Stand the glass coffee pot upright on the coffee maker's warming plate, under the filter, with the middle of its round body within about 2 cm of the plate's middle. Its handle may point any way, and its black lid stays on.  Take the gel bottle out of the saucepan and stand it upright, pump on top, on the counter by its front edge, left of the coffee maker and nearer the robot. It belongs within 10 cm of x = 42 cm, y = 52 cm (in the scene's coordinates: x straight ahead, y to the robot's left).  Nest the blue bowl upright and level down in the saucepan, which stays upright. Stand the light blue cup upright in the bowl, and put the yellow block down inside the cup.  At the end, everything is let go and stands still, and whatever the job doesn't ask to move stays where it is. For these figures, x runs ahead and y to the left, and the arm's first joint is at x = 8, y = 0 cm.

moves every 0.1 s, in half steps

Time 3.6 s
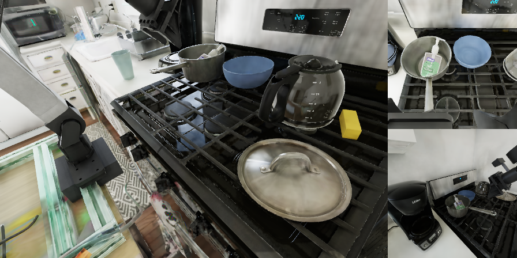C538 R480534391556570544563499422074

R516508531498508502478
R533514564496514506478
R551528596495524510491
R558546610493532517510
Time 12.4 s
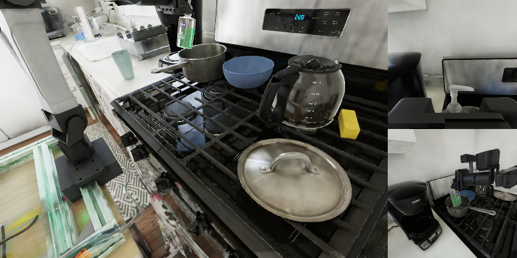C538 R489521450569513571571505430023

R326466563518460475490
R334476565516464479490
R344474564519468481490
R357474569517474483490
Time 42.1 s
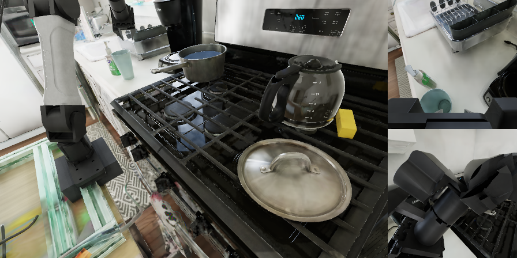C538 R420544477478567571597512519040

R497536508494496502500
R498522504
R500504502
R500496502
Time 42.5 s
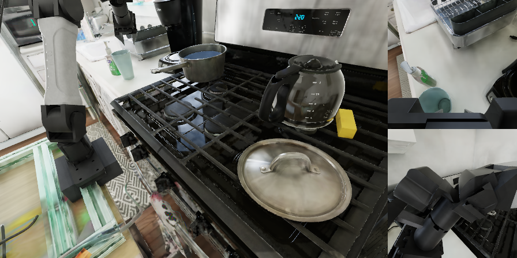C538 R419548478476568569597514520040

R502496502
R502496502
hold
R502496502
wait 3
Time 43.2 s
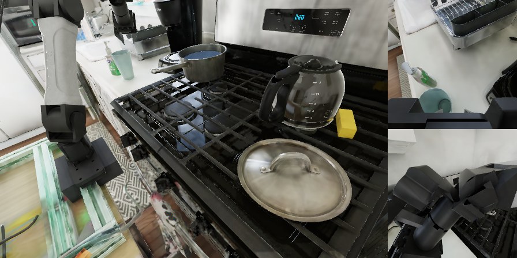C538 R419547478476568569597514520040

hold
R493524509
R483546519500498500500
R477568514
R472592502488498501500
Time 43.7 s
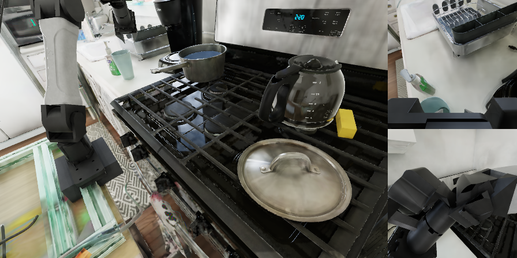C538 R418548483476563574597511522040

R477596490484500501500
R485590485484502501500
R491572485486504501500
R495558484488504501500
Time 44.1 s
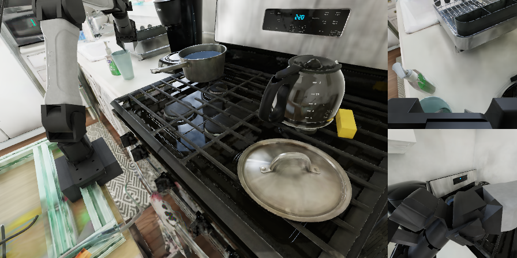C538 R416556484475564572597512523040

R495548482488504501500
R495542482488504501500
R495540482488504501500
R495538484488504501500
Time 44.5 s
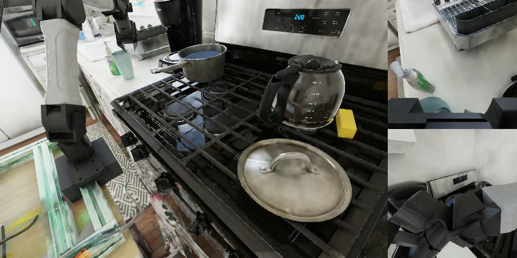C538 R416557483475565572597512523040

R495538482488504501500
R495532486490504501500
R497522490494502500500
R500510496
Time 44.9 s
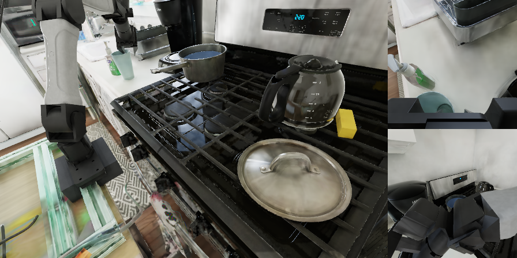C538 R415561481476568569597513521040

hold
hold
hold
R502498500500500500461
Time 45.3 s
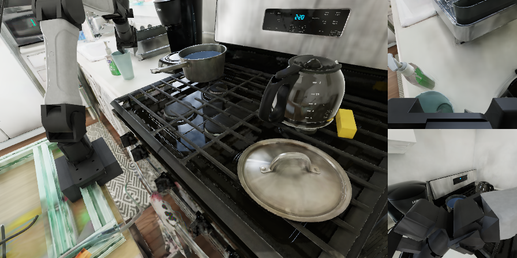C538 R415562481476568569597513521032

R500498500500500500461
R500498500500500500476
R500498500500500500495
R502498500500500500495
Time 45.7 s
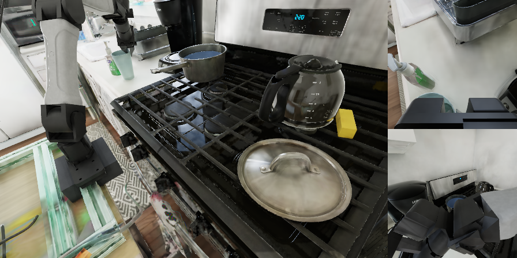C538 R415562481476568569597513521007

R502498500500500500494
R512468495500504500494
R523436488500508500494
R539406483502514500494
R547378486510518499494
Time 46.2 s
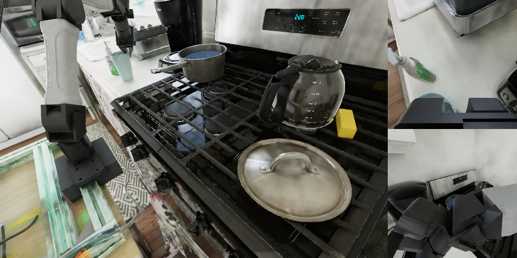C538 R415561477477574563597515518007

R573354482518528497494
R592340473522536496494
R607334460524544496494
R613338451524548494494
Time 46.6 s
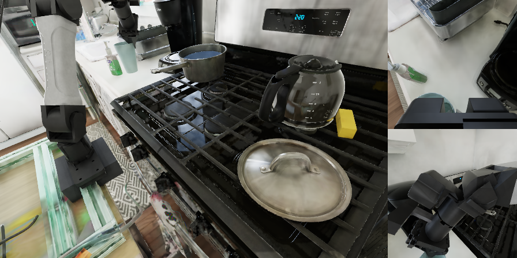C538 R427548472489573567599514501007

R612352441520550495494
R609372434516550497494
R607384432512548497494
R609388430512548497494
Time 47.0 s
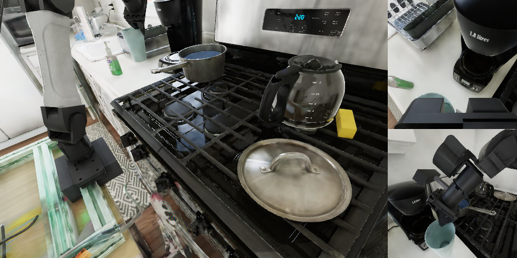C538 R444537462506573568597513477007

R613388433514550495494
R619380435519550493494
R623384433519550493494
R627390430519550491494
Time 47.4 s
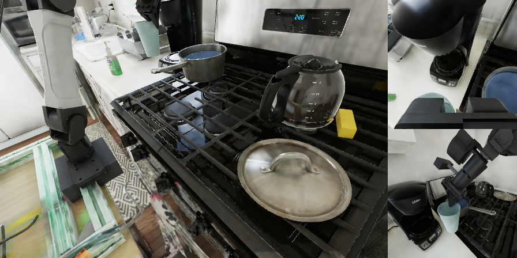C538 R462530452523574563588512454007

R629404430519548491494
R629418428517548491494
R629430428515546491494
R629438430513546491494
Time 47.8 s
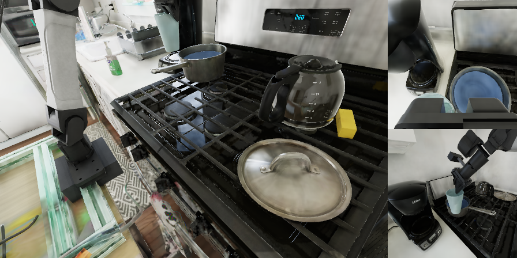C538 R483525442541571557574511433007

R623460435511544491494
R620486441508542495494
R595530457506534498494
R574558468506526496494
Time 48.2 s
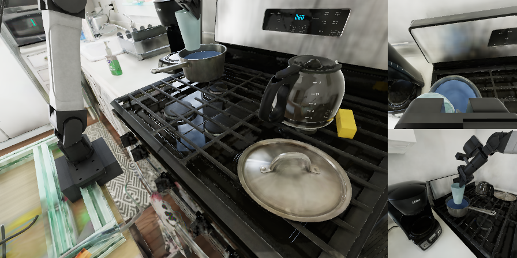C538 R502527434554568550559511420007

R538578475502516500494
R512582473500512502494
R510550479506510498494
R510530477508508495494
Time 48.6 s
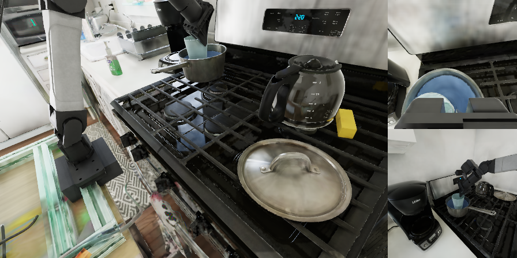C538 R504549433553572544555510417007

R508500479510506493494
R509484481509506491494
R505486482506504494494
R505490482504504496494
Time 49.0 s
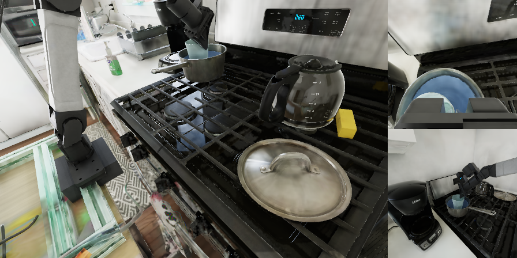C538 R505551433556569547554512417007

R505490482
R505490482
R505490482
R505490482
R505490482
